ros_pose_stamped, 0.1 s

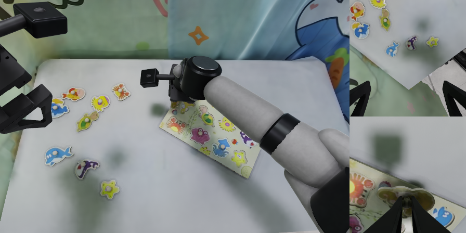R 538 -102 53, 7 12 -99, 99 -8 6, 11. L 398 148 316, -2 -3 -100, -69 -72 3, 89. Camera 251 -48 607, 37 -7 -93, -5 -100 6
right_pose: {position: {x: 0.5376, y: -0.1024, z: 0.0532}, orientation: {x: -0.733, y: -0.677, z: -0.065, w: 0.021}}
right_gripper: {position: 0.0109}
left_pose: {position: {x: 0.3976, y: 0.1479, z: 0.3158}, orientation: {x: 0.927, y: -0.374, z: -0.002, w: 0.016}}
left_gripper: {position: 0.0892}

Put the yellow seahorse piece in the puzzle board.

right_pose: {position: {x: 0.5447, y: -0.1150, z: 0.0467}, orientation: {x: -0.770, y: -0.634, z: -0.072, w: 0.023}}
right_gripper: {position: 0.0000}
